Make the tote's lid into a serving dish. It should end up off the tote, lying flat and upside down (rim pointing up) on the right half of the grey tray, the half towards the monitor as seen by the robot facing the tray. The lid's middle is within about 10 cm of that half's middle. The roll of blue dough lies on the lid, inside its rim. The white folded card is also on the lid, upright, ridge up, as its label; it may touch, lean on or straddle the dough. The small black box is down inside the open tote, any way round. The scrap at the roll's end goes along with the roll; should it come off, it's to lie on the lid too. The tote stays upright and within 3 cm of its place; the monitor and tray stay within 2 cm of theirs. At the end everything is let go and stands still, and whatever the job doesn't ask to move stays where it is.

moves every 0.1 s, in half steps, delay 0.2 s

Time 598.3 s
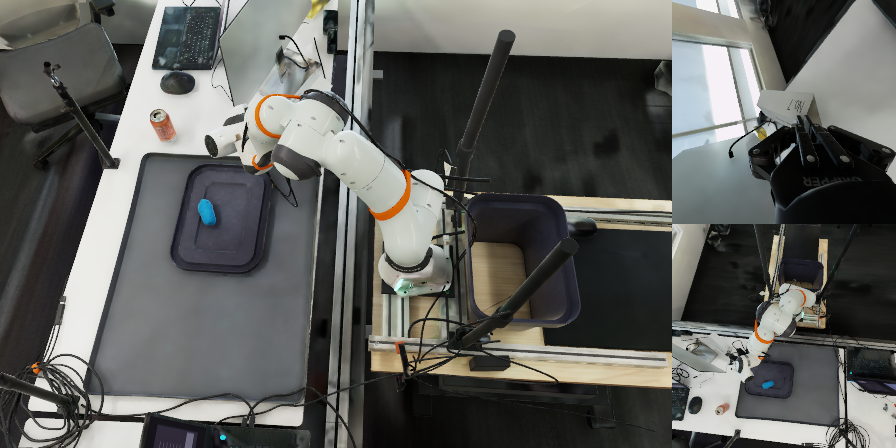C563 R454846537556548567469588463009e482733433

R496502502
R496502504
R496502504
R496502504
R496502504
R496502504
R496502504
R496502504
R485502477500494500491
R476502451500490500491
R461502402500484500491
R452500362498478500491
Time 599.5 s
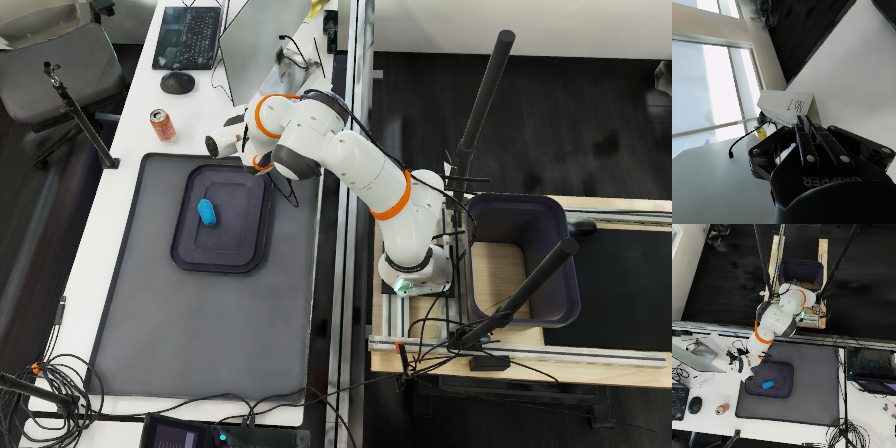C563 R453846536555548568470588463009e482732431

R448496327498474500491
R449490311498472500491
R455484306498472500491
R459480308500472500491
R461478310500472498491
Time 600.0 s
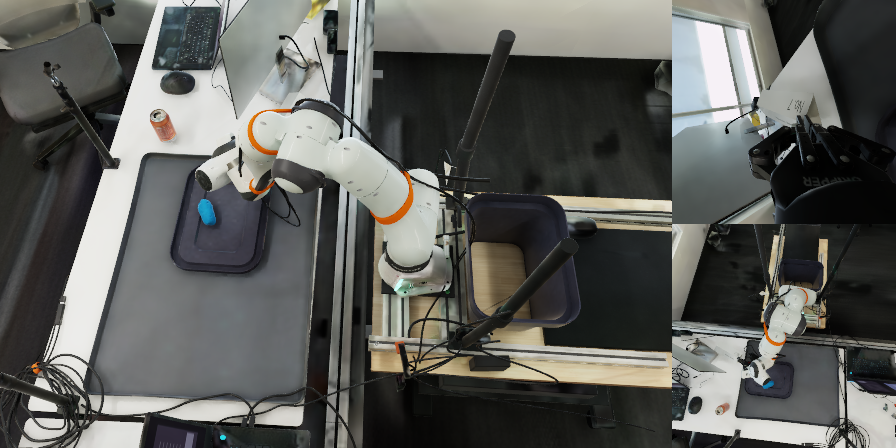C563 R438848508543549576476587458009e482727419

R461480314500472498491
R459480316500472498491
R456482320502472498491
R456482322502472498491
R454484324502472498491
